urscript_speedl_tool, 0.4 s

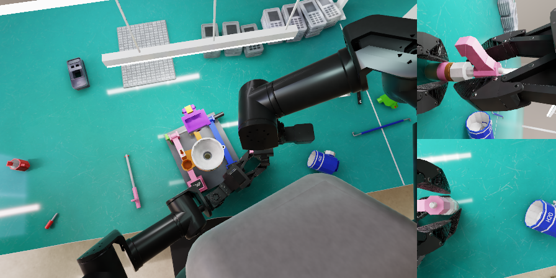R 192 791 175, 26 97 0, 2 -1 -100, 43. L 193 838 176, 72 26 64, 67 -1 -75, 30. Camera 861, 0 96 27, 100 0 0

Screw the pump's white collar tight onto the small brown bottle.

speedl(in_tool([0.000, -0.002, 0.009, 0.02, 0.00, 0.01]), a=5) # right
rq_move(255) # right
speedl(in_tool([0.000, 0.000, 0.000, 0.00, 0.00, 0.00]), a=5) # left
rq_move(255) # left
